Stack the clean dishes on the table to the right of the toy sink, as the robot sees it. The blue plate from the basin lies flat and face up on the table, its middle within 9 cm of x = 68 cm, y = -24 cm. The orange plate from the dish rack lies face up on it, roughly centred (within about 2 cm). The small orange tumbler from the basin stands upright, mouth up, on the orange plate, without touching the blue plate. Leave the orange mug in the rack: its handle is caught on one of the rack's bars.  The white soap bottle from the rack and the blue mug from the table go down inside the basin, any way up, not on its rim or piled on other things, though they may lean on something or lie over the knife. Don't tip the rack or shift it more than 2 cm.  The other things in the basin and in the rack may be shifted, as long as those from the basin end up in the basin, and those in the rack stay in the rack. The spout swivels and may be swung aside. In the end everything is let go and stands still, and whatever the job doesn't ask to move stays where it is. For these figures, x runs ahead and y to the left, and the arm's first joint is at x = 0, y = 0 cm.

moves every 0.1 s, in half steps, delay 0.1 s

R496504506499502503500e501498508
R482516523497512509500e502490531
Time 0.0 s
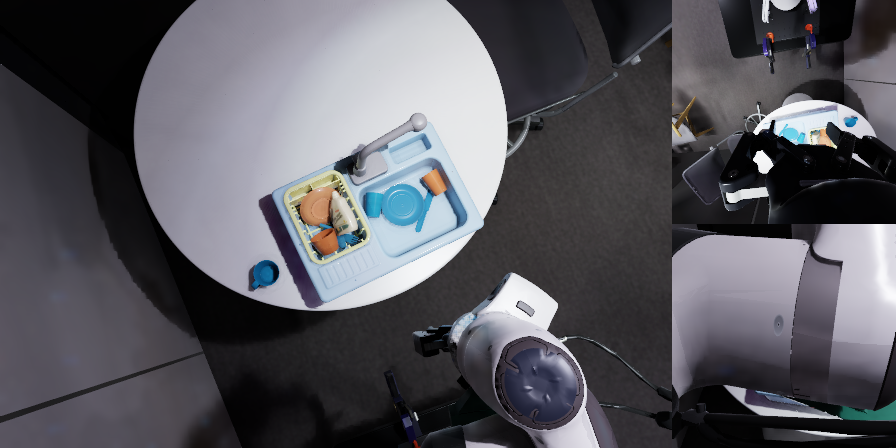C580 R547691245507599509402508483088e584619126

R462536546494524519500e501482567
R439560577488542529500e499474612
R424588607482558535500e487472654
R417614632478574537500e467478690
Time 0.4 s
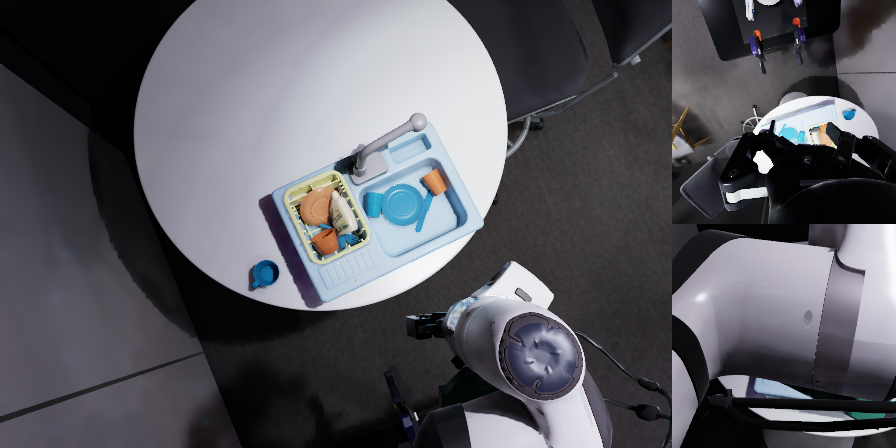C580 R543696250499600506400500496088e584618134

R422642652476586529500e443490710
R436664664477596520500e418510718
R454680669480602509500e395532711
R476684666485604501500e381552695
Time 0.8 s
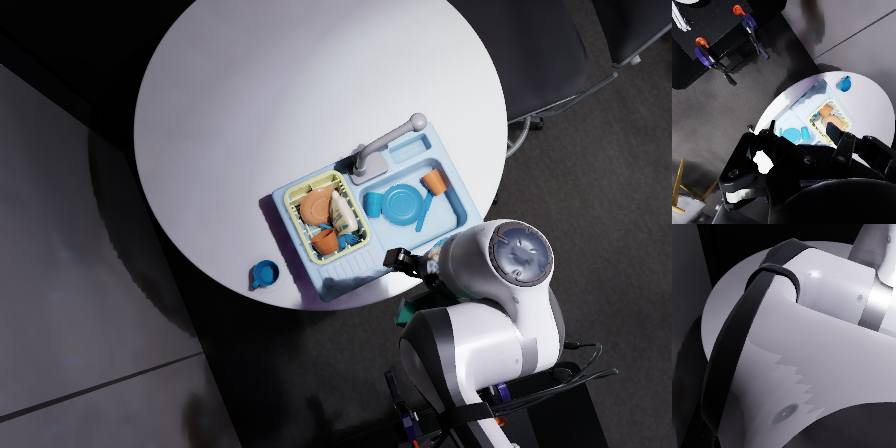C580 R535714265486599500406486532088e580615156

R497676657493600492500e373566670
R514654645501592485500e370576635
R522622630509578482500e378576603
R521586609511562484500e398568574
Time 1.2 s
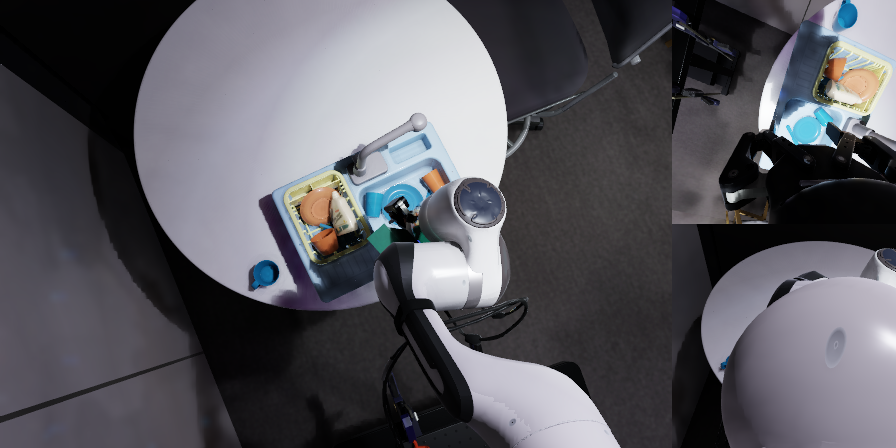C580 R535744288489599502438492578088e562623182

R514552582511544488500e427550547
R505522555509526495500e456532527
R499502534506514500500
R497492522505508503500
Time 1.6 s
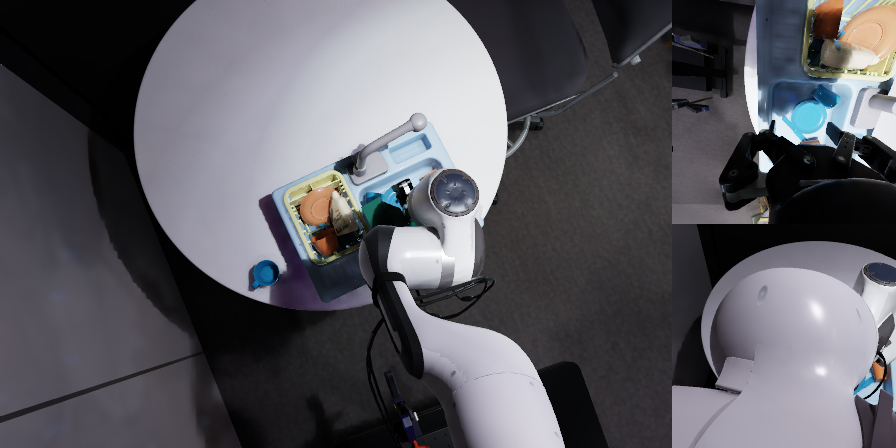C580 R538755298497600507454492588088e551631190

R495488516503506503500
R494490513503506503500
R493492511
R494496506
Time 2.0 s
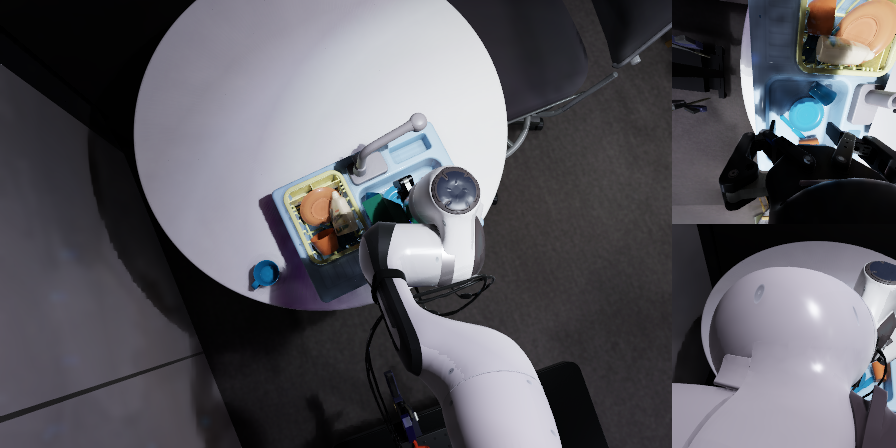C580 R538754299497600508455491589088e551631191

R496498506
hold
hold
hold
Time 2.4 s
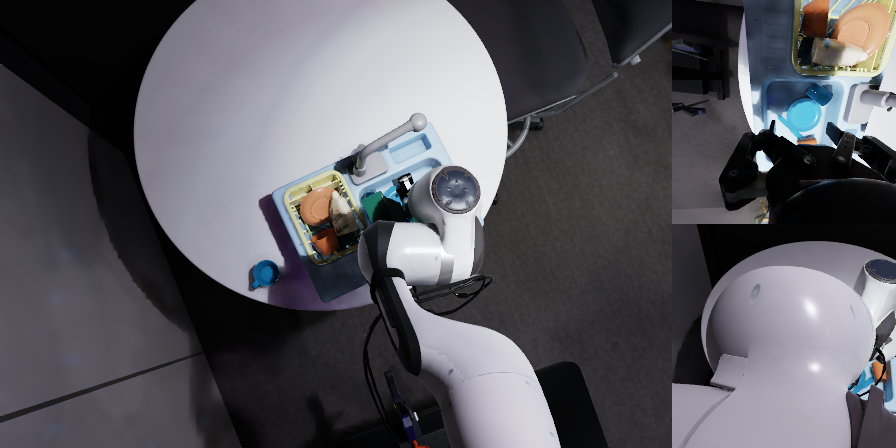C580 R537753300496600509457490590088e551631191

hold
hold
hold
hold
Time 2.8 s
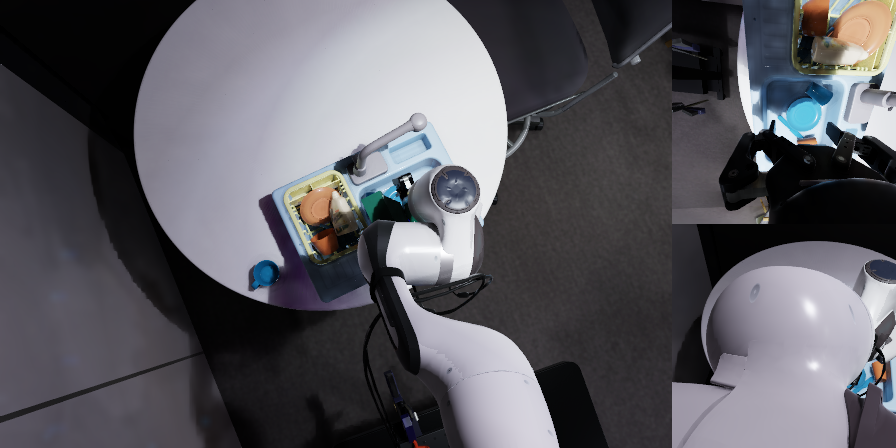C580 R537753300496600509457490590088e550631191

hold
R504520499500500500460
R506542498500500500460
R508566498500500500460
R507582496499498498466
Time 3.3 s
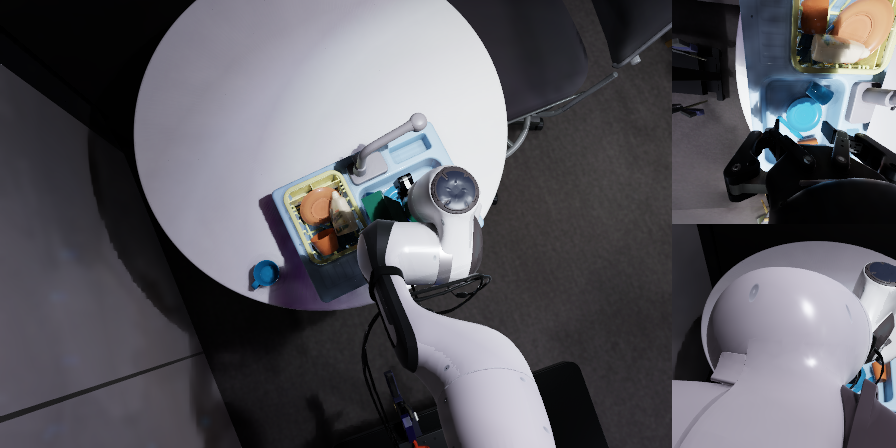C580 R537756301496599509459490590070e549633192

R504568494498496501475
R504562494498494501484
R503550497499494503494
R502542499499494503500
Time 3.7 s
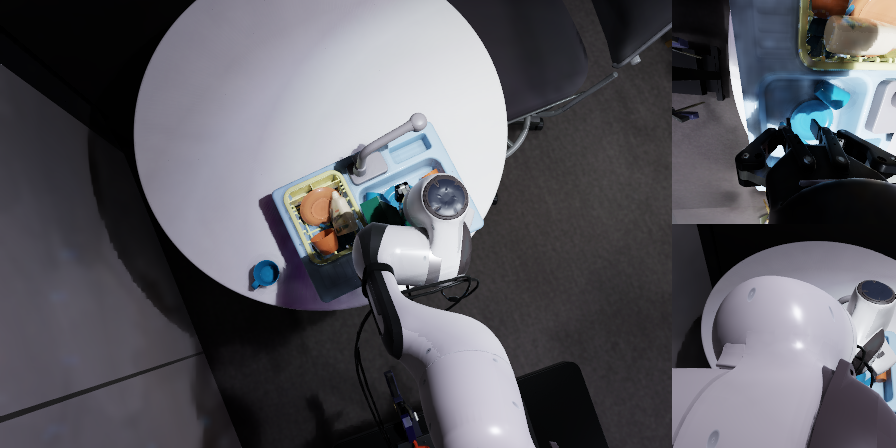C580 R538765300498600509459491591040e546637195

R500536500499494504500
R498532501501494504500
R499526503501494504500
R498522501
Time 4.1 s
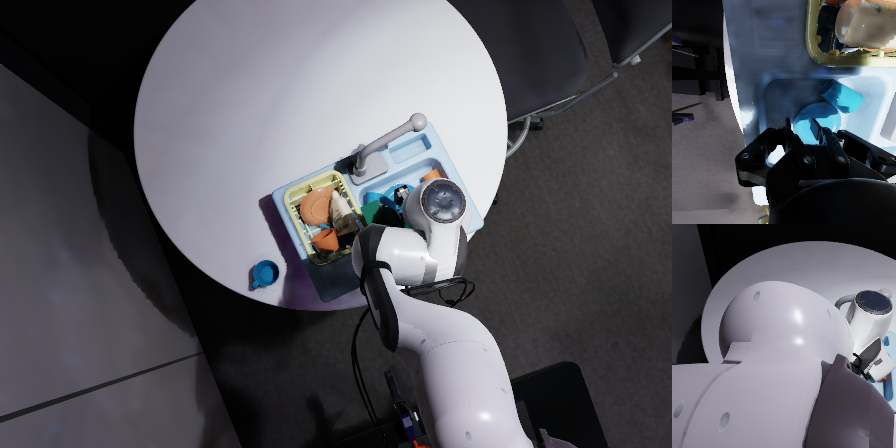C580 R538772300497600509459491591041e545639198

R498520501
R496518501
R496516501
R496516501
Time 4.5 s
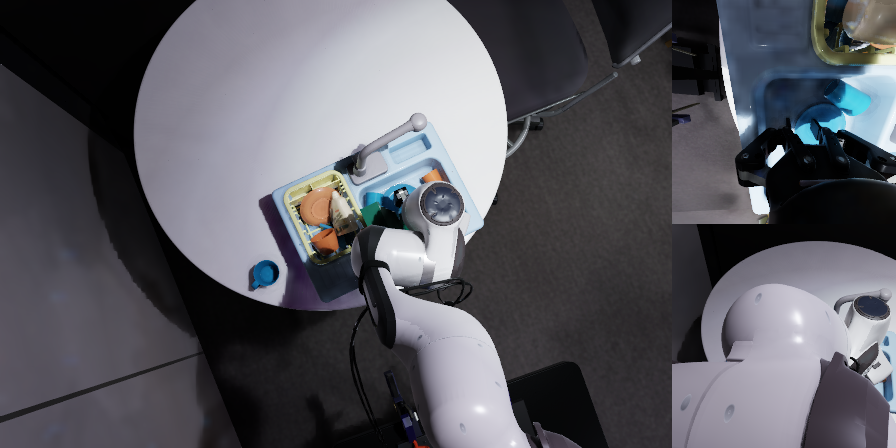C580 R538774300498600509459490591041e544641199

R499512503
R499510503
R498510501
R498510501
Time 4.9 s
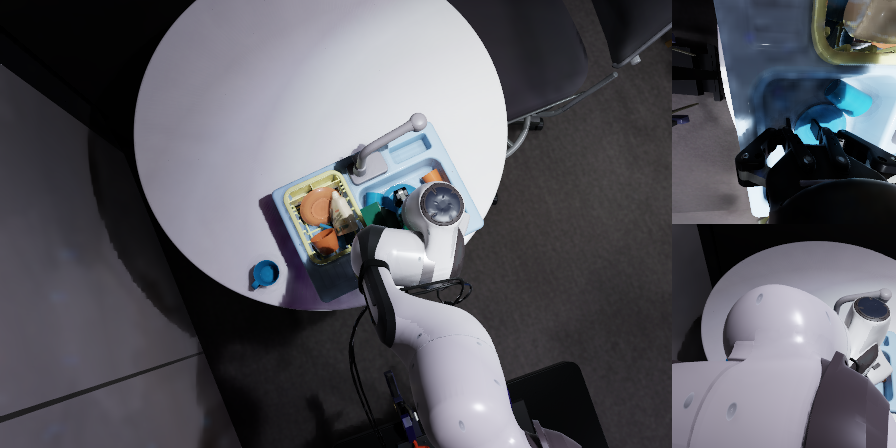C580 R538775300497600509459490591041e544641199

R498510501
R500510500
R499510498
R501510496
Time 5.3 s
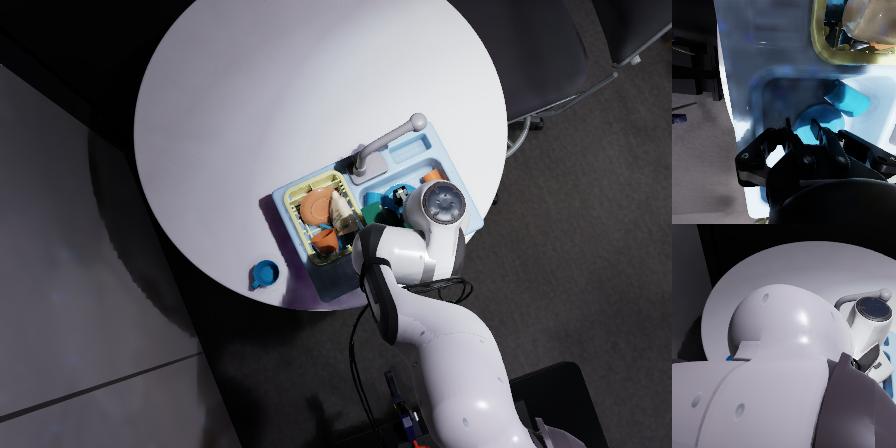C580 R538775301496599510457490590041e545641200

R500510494
R500510494
R500510494
R500510494
R500510494
R505500503503500501500
R510492511505500503500
R511490513508500504500
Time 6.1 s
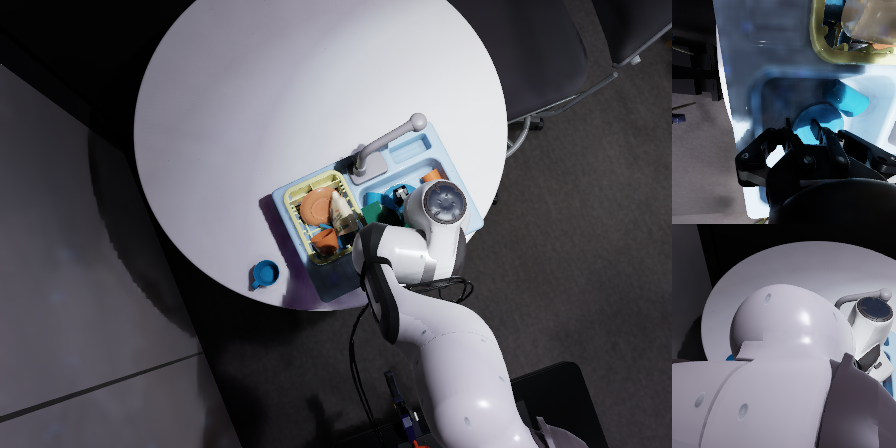C580 R538775301495599510457489590041e545641200

R510490511509500503500
R507490508510500505500
R505490503510500505500
R503488501508500506500
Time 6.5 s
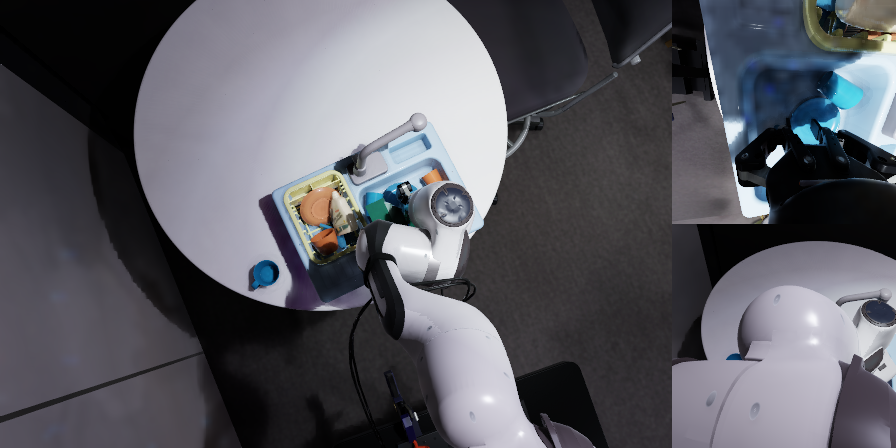C580 R539775305494599515458484589041e546641201

R503488497508498506500
R503488495508498506500
R503488495508498506500
R503486491508498506500
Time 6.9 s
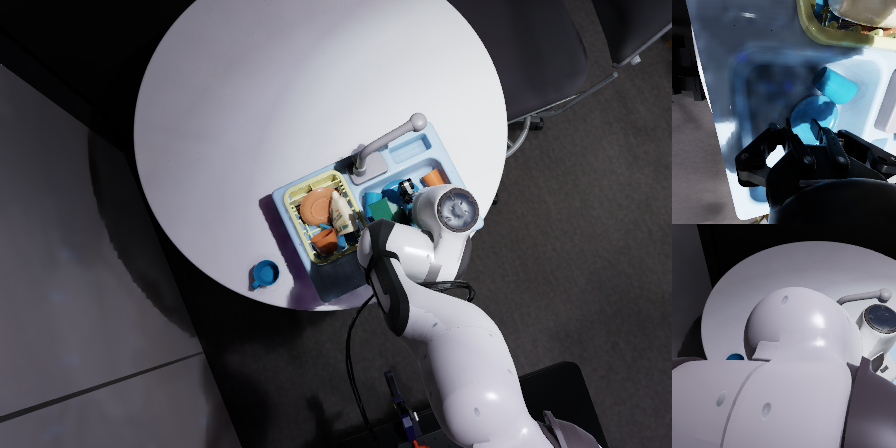C580 R540774307491598520458478588041e547641202

R501484489510500505500
R501484489512500504500
R498482488513498506500
R498478488513498506500
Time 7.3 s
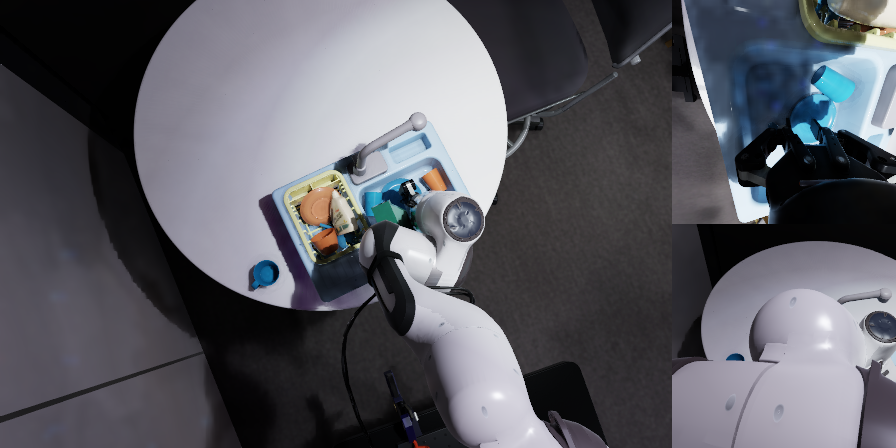C580 R540774307489596524459474587041e549640202

R498474488513498506500
R496470489513498506500
R496468489513498506500
R495464491513498508500
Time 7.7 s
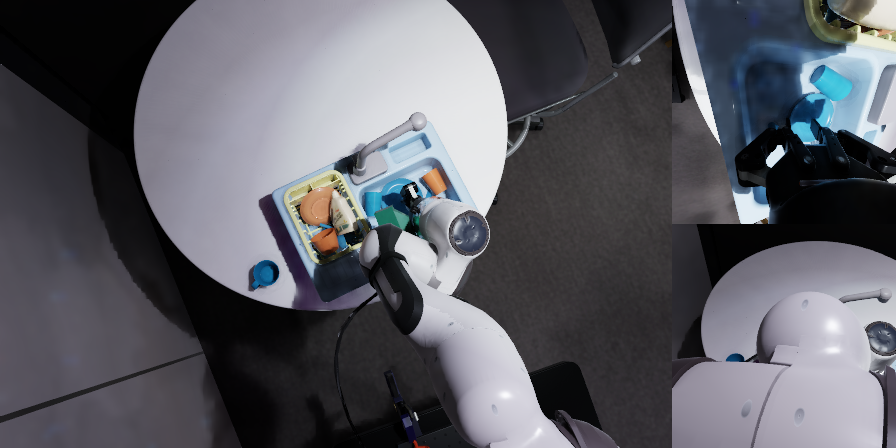C580 R540773308487594531460466585041e551639202

R493460492514498510500
R492458494516496510500
R490454495516496510500
R489458497515496508500
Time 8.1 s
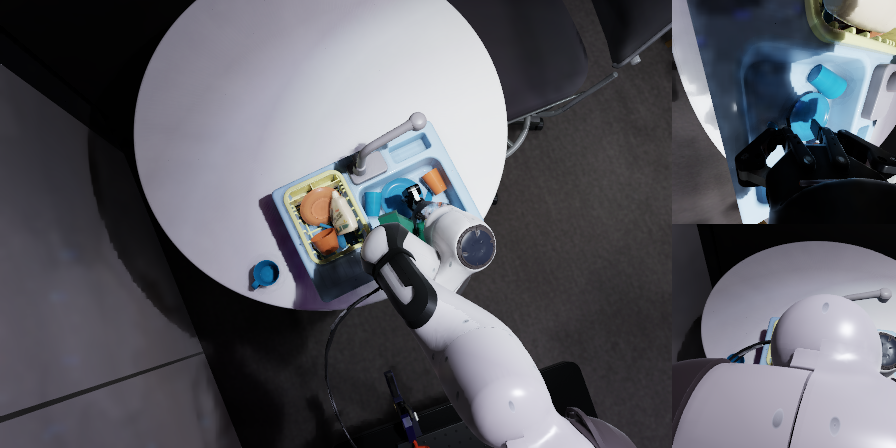C580 R540772308484592537462460583041e554638203

R487462498515496508500
R485464501513496506500
R484466503513496506500
R484468509513496506500
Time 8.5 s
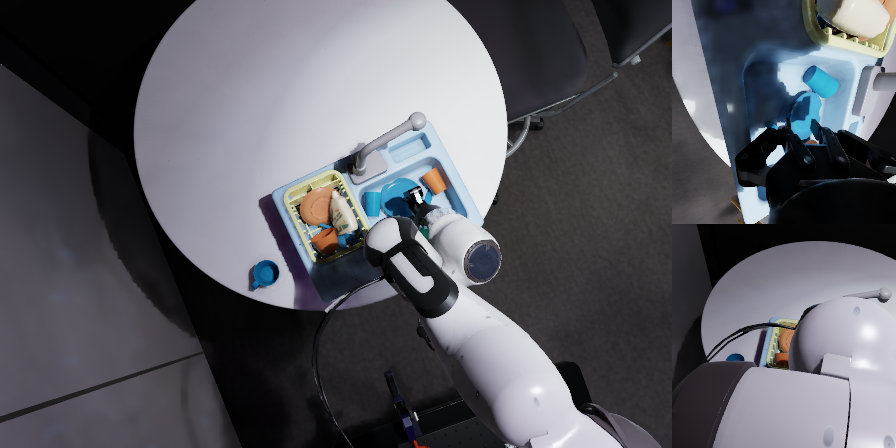C580 R540770308481588544463452580041e560637204

R483470512510496505500
R485474518510496505500
R485476520509496503500
R489480518509498501500
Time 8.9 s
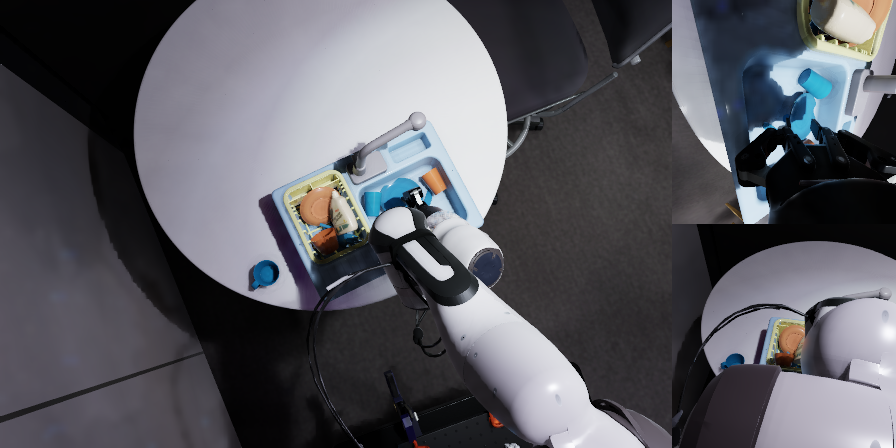C580 R539768308478586547465448578041e564637205

R492486515506498500500
R494490513504498501460
R495492510504498499460
R494490508502498499463
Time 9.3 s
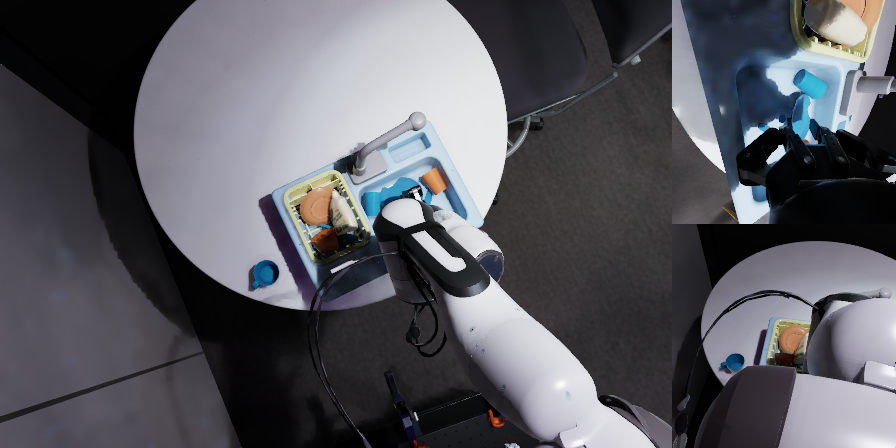C580 R538767310477584549465446577032e566637206

R496490508502498499473
R497492503502498499482
R498496501502498499492
R502476493499498498500
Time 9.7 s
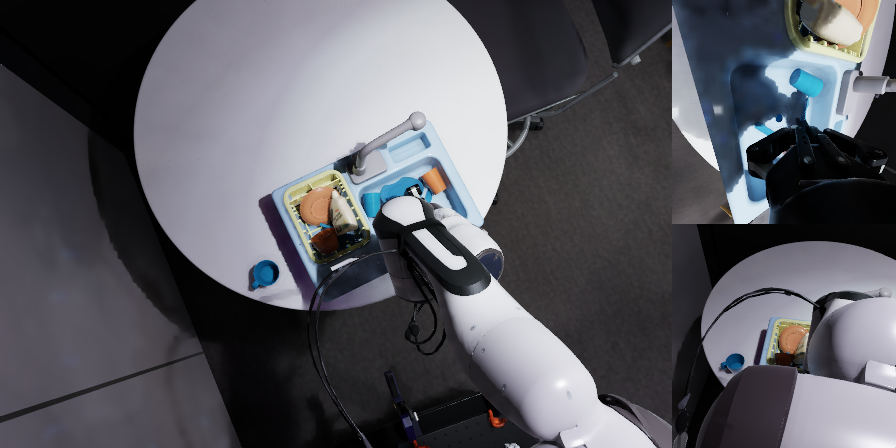C580 R538766311477584549464445576005e566637206

R504454488
R508438491491500497500
R509428482484502497496
R512406479473502494496
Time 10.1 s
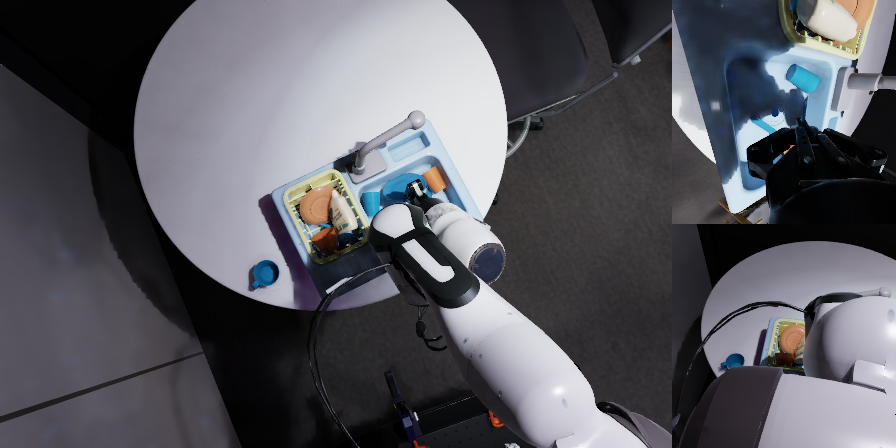C580 R539762313479584549461446575005e564636203

R512420471473504496496
R519402468466506492496
R527394468458506488496
R529420472465506490496
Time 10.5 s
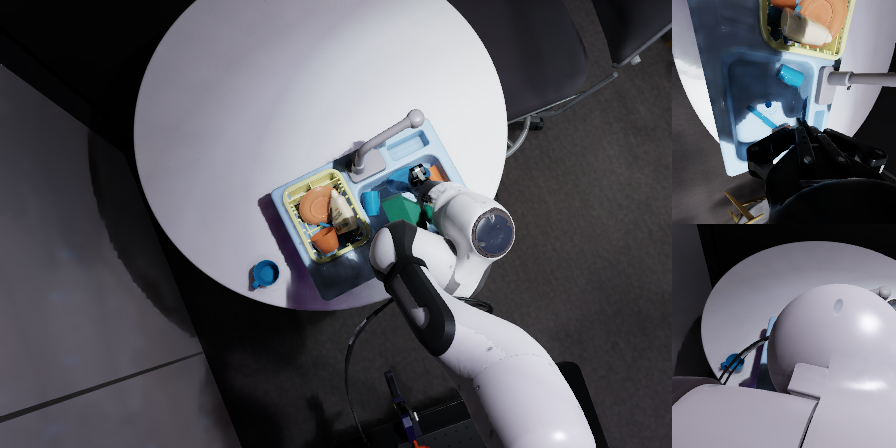C580 R539751315482589542458455579005e559631195

R522448478477508495496
R515484476486506496496
R511506475489506497496
R507510477489504497496
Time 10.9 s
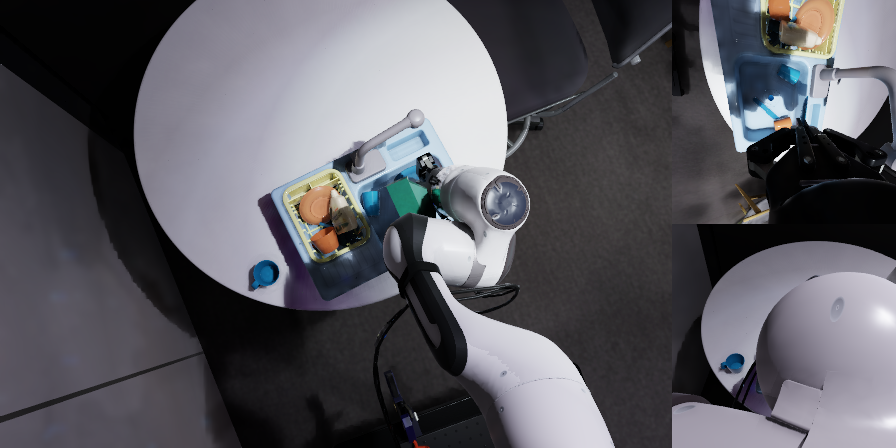C580 R542740314485594532458465584005e560627189

R508508479491504499496
R508506485493504498496
R507502489
R504502492
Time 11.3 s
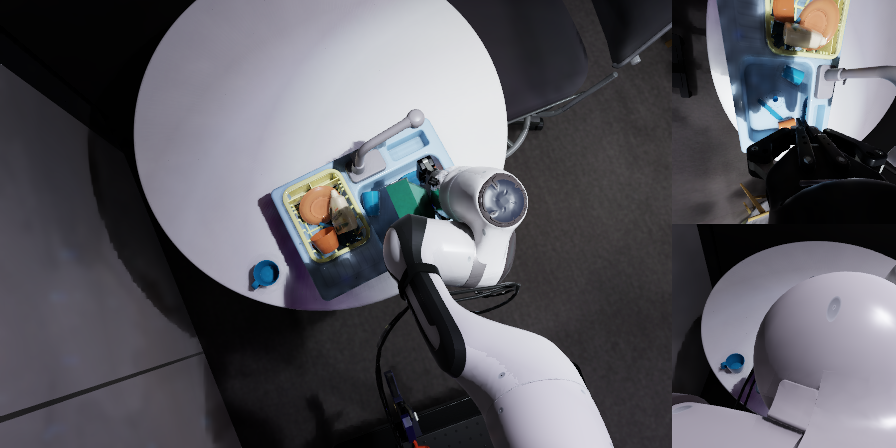C580 R542741312487595529459469585005e560627189

R500500494
R499498496
hold
hold
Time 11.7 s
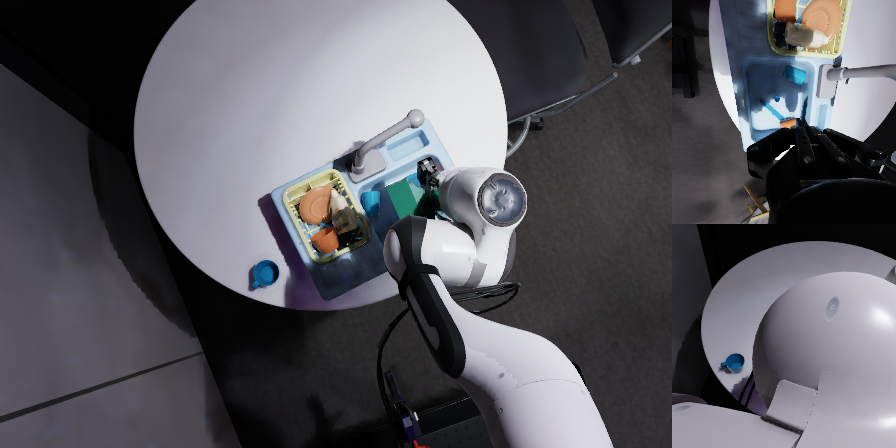C580 R543741311487595528459469586005e560627189

hold
hold
hold
hold
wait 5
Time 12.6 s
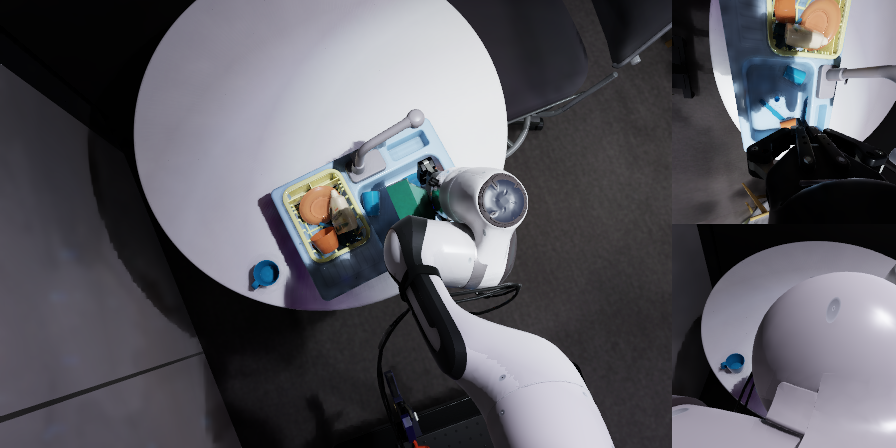C580 R543741311487595528459469586005e560627189

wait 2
R526504515506494504496
R550508532511488509496
R574510545517484513496
R562510543516488511496
R564514548518486511496
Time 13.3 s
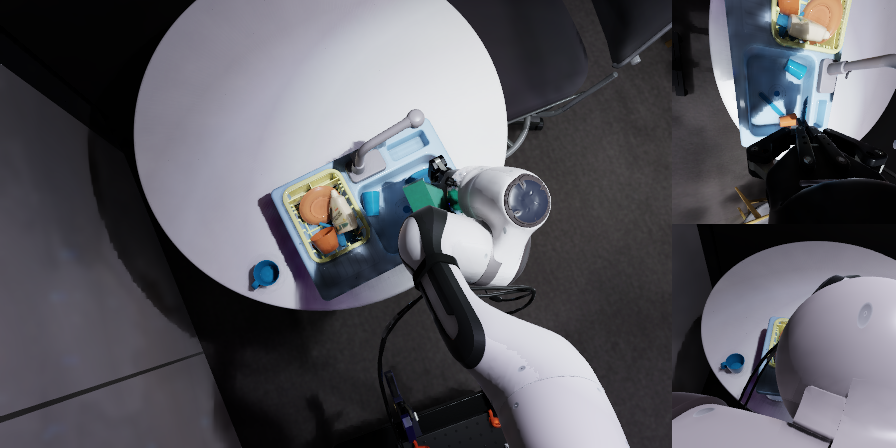C580 R549741313482594530456465583005e563627190

R562516553521484512496
R567520564523482513496
R557518559520488508496
R561520564520488508496
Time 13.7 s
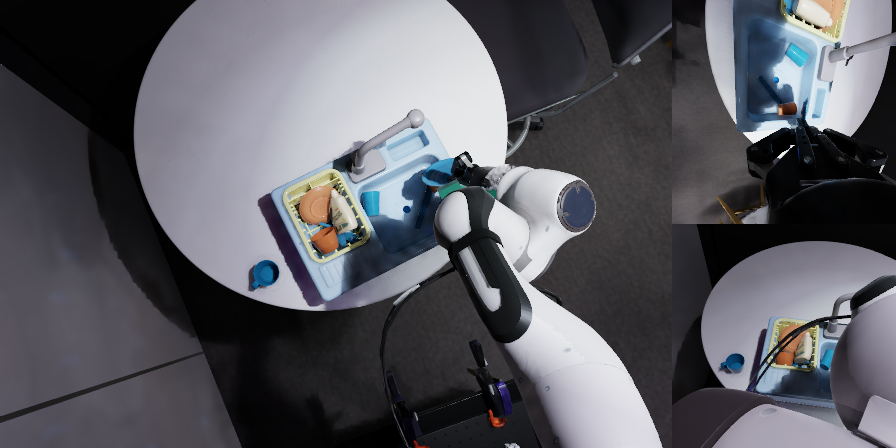C580 R559741317473590535453456576005e568628193

R560522569520484510496
R567524575521482514496
R557522565516486511496
R562530566517486513496
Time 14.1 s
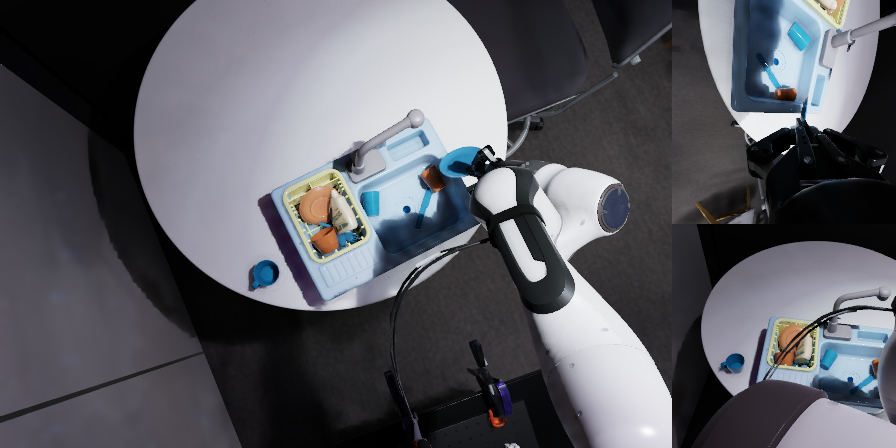C580 R569743323467585540450448569005e572630197

R560538567519484513496
R560544569520482515496
R562562568520484515496
R560576567520486515496
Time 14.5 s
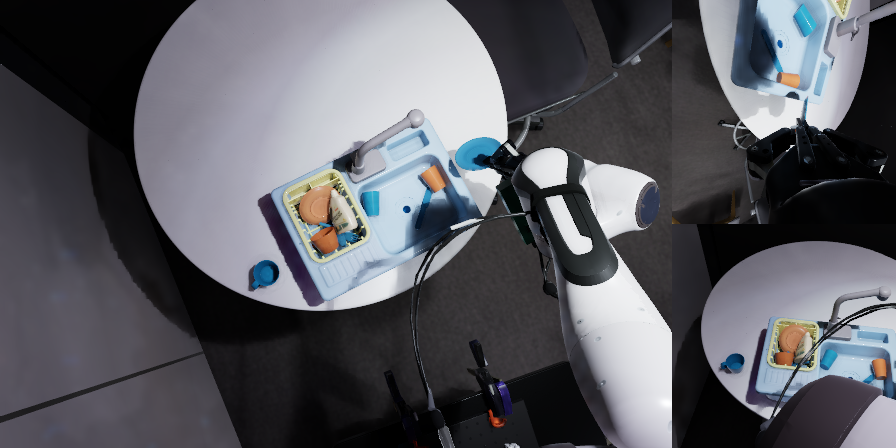C580 R578746328459580543448441561005e577634203

R547576560518488511496
R540588556516490511496
R532592553516490510496
R529592549516492510496
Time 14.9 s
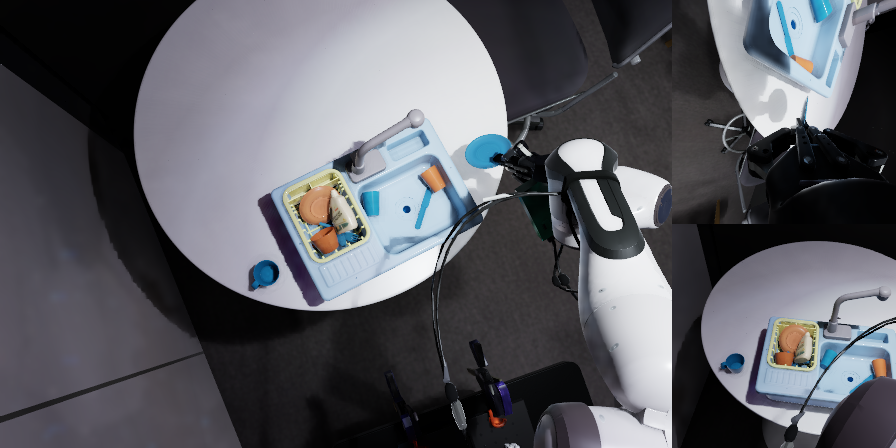C580 R585754332453576545447435555005e582641210

R523572545513496508496
R517566539511498507496
R509556535508500506496
R506552532508502504496
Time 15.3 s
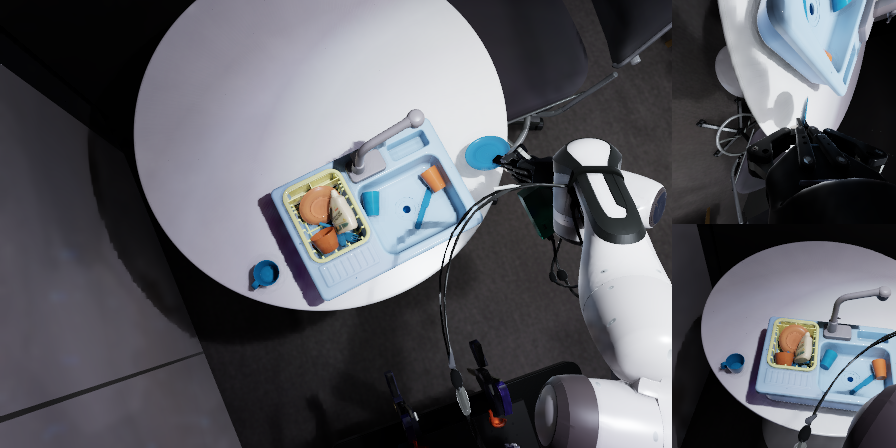C580 R588765334449573545447432550005e586649217

R505550528508502504496
R508546525508502504496
R510540524508502504496
R512536523508504504496
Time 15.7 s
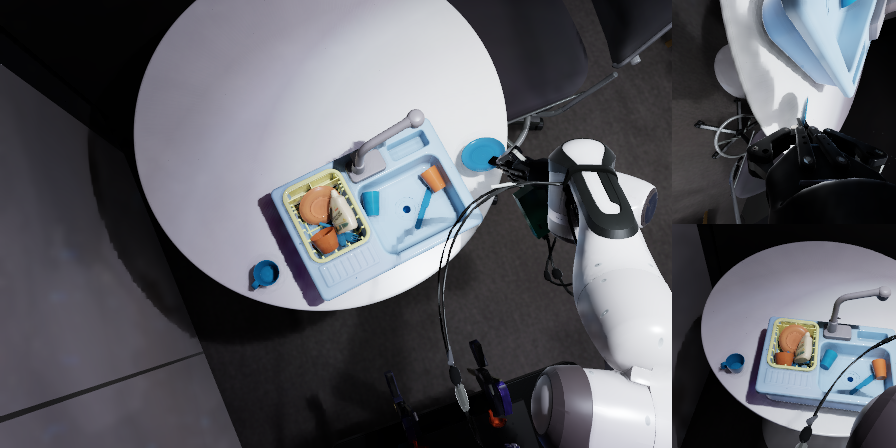C580 R588770335448573545446431549005e587652219

R512534523508504504496
R512536523507504502496
R511538522507504502496
R509534522507504502496
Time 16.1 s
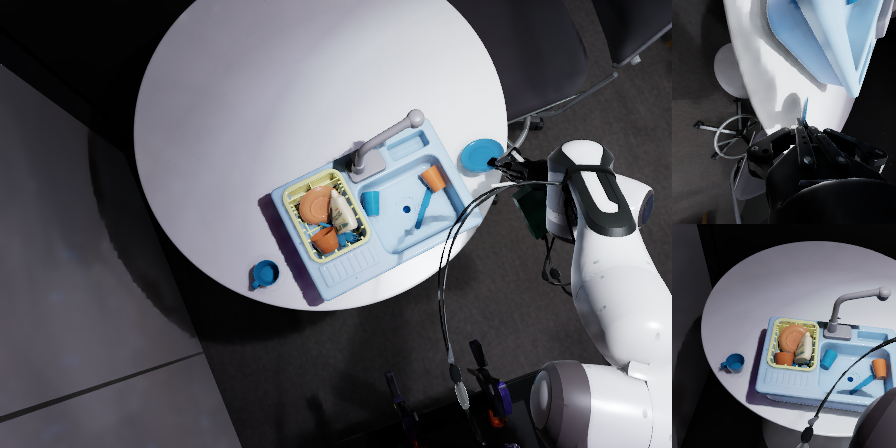C580 R588773335448573545447431549005e587654220

R511528522507504502496
R511522522507504502496
R511518522507504502496
R511518522507504502496
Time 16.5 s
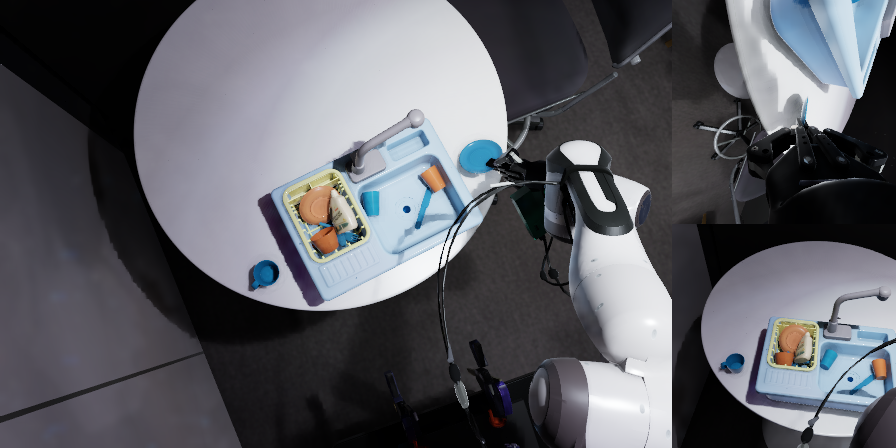C580 R588775335448572545446431549005e587655221

R511518522507504502496
R512520517504504501496
R510516511
R507510508
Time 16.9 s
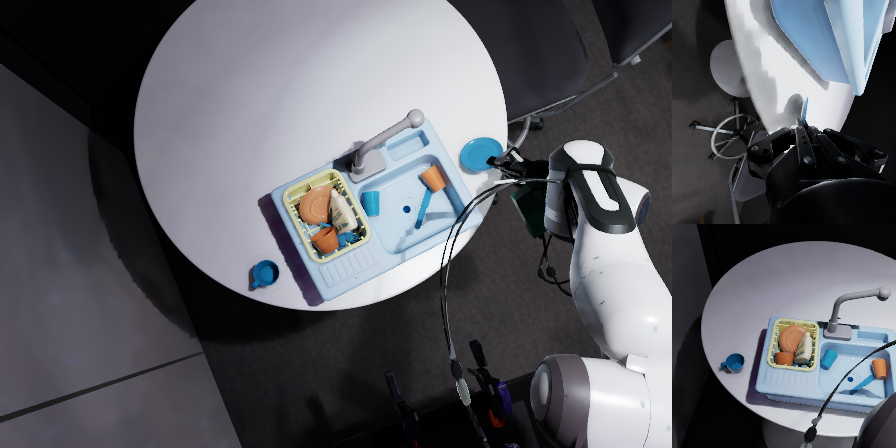C580 R588776337447571547448429548004e588656222

R502502506
R499496503
R497494499
R499496496
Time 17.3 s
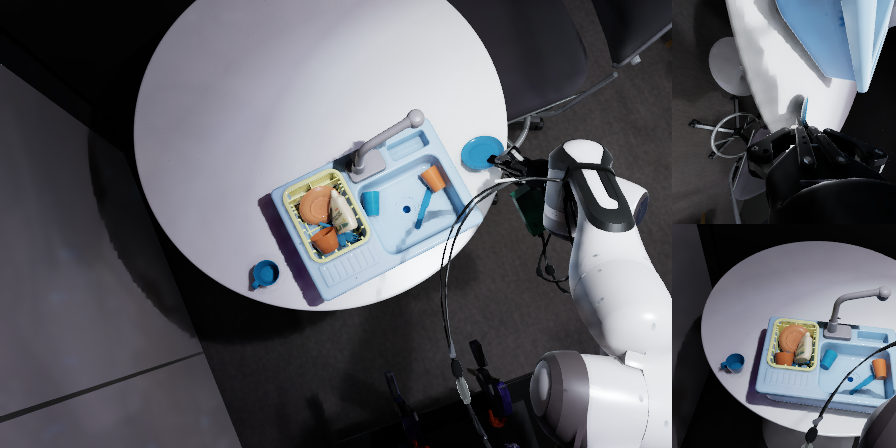C580 R589777339448571548448429548004e589658223

R498498494
R498498494
R498498494
R498498494
R498498494
R498498494
R508500487494500494518
R517504480488500489518
R525504468482500483516
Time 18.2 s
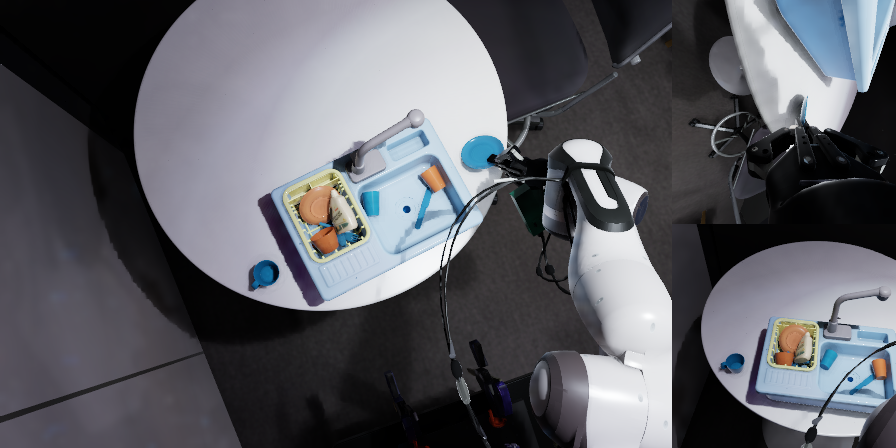C580 R590777339449571548447430548011e588658222

R530502463479500480507
R531488460475500476500
R532474458473500475500
R525444460476494472500
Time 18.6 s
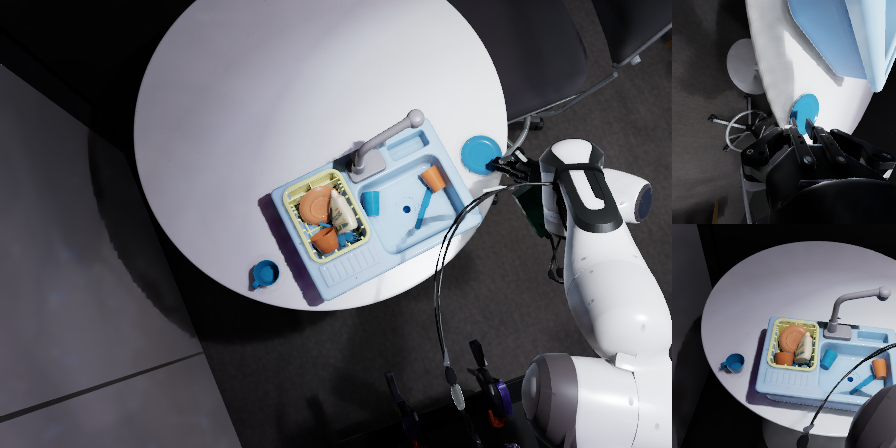C580 R593778336455578543442438553023e586657222

R515418463479490469500
R499400465486482465500
R484390465490476463500
R464402455492470463540
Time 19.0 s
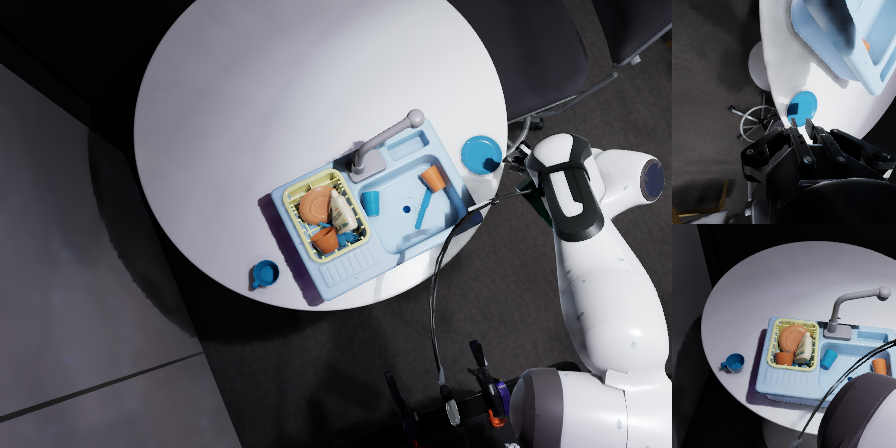C580 R596766334468589533429454553023e579649217

R449416447492470463540
R437444436493472465540
R431464432493474466532
R434480433494478470523
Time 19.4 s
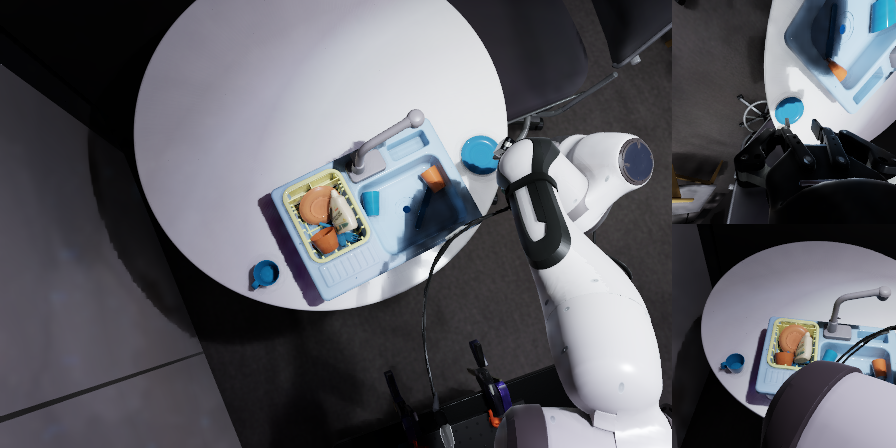C580 R587753329480594528414469541048e571640209

R434488433495480472514
R436490435495482472505
R435490435495482472500
R456490449496486480500
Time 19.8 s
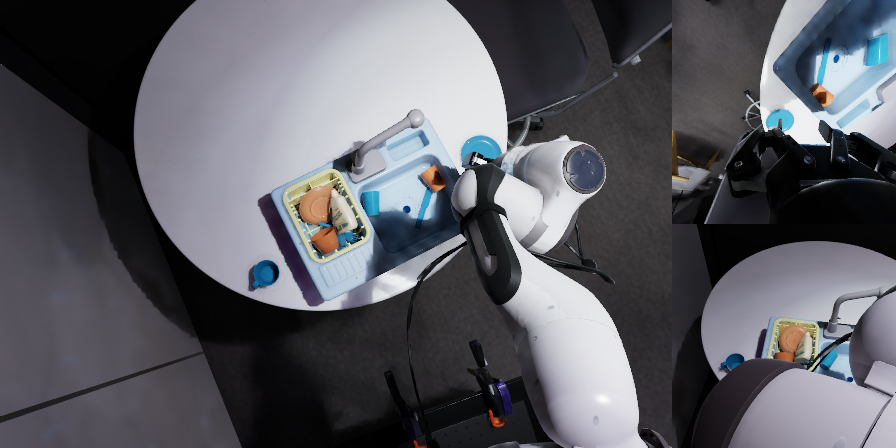C580 R574751322489596525407482530067e564635202

R455488452498486480500
R456488449497486478500
R446486446498484475500
R457490457498488482500
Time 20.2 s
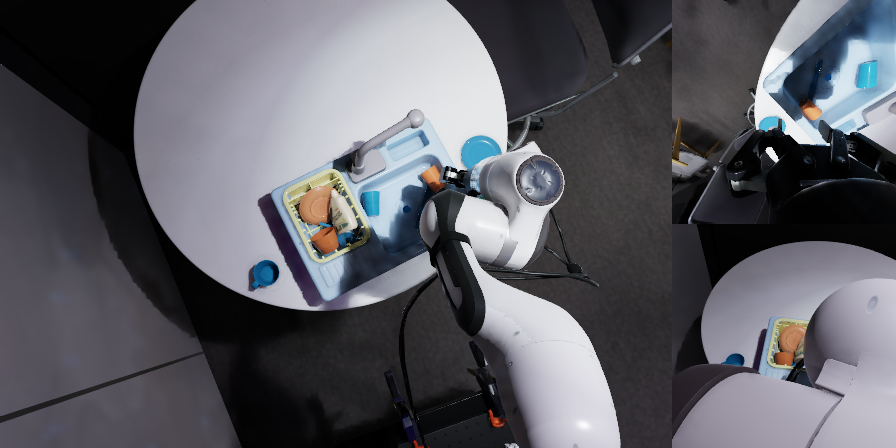C580 R566750317496597524403490523067e560632197

R452488457498486482500
R453488454499486477500
R446486450500484475500
R458488461500488481500
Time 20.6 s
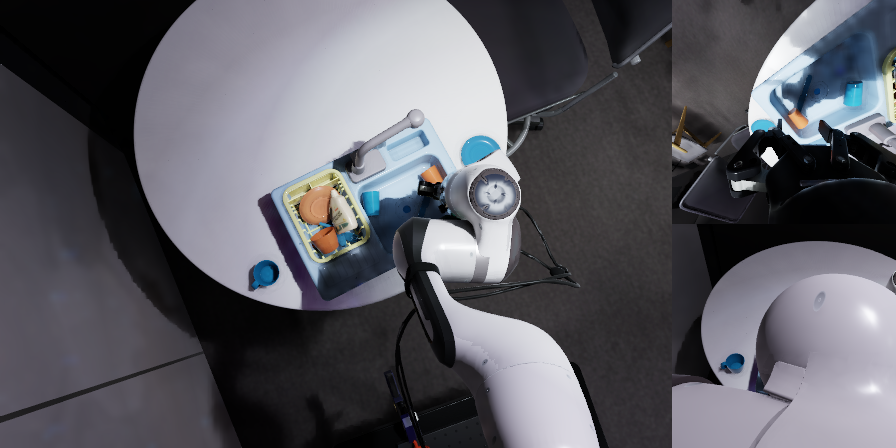C580 R555748310504597524401501514067e556630192

R452490463500486481500
R453490465499484477500
R444488464500484475500
R431492464499482473500
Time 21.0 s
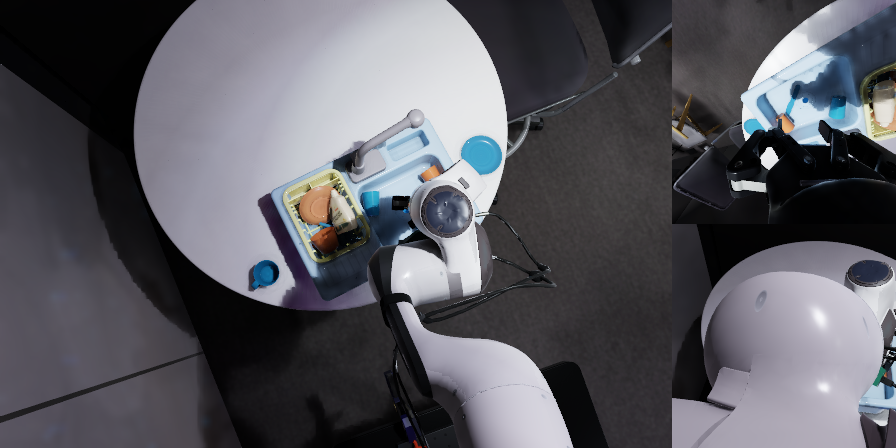C580 R544747305511596525401510505067e552628187

R426494466497482472500
R429496469496482470500
R433500482496484470500
R434502497498484467500
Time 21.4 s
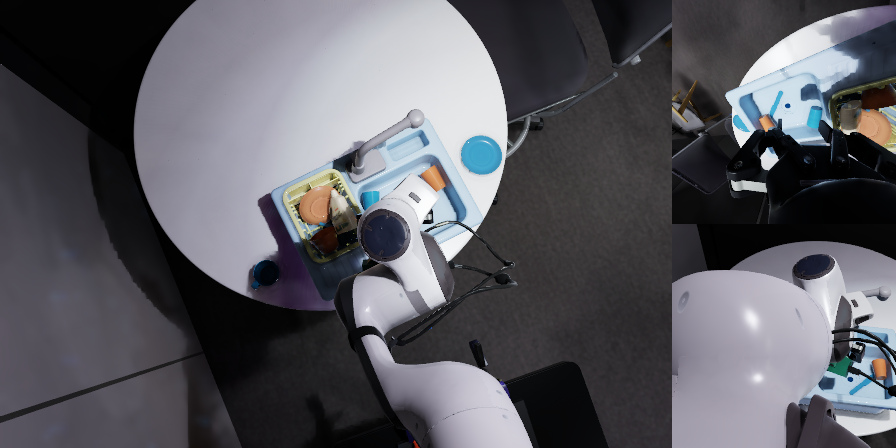C580 R531747299517595526402519495067e548628183

R433504507500484466500
R459504516501490470500
R453506517501490470500
R449508519503488470500
